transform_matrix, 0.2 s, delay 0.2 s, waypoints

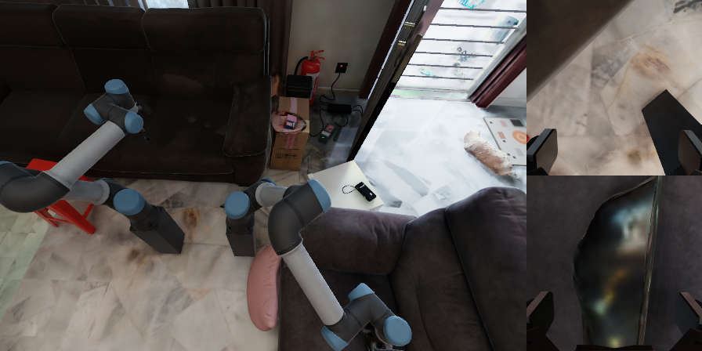R -471 -834 532, -1 -15 -99, 0 99 -15, 85. L 328 242 740, -3 0 -100, -68 -73 2, 85. Camera -481 -388 1698, 53 2 -85, 4 -100 0
right matrix: -1.000 -0.003 -0.006 -0.471 -0.002 0.989 -0.147 -0.834 0.006 -0.147 -0.989 0.532; gripper: 0.085
left matrix: 0.732 -0.681 -0.032 0.328 -0.681 -0.732 0.001 0.242 -0.024 0.021 -0.999 0.740; gripper: 0.085

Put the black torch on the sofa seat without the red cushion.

right matrix: -0.990 -0.128 -0.062 -0.382 -0.118 0.983 -0.144 -0.811 0.079 -0.135 -0.988 0.612
left matrix: 0.732 -0.681 -0.032 0.327 -0.681 -0.732 0.001 0.242 -0.024 0.021 -0.999 0.740
